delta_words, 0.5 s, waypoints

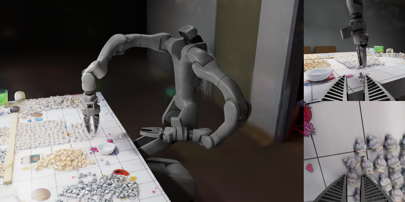R -342 782 1644, -2 99 13, -98 0 -18, 27. L -46 746 1557, -99 -2 15, 15 0 99, 32. Base. Camera 805, 0 34 94, 100 0 0

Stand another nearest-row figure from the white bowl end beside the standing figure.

R left 3 down 2 near 2 tipaway 0 close 1 L right 0 tipaway 0 open 1 B500500500
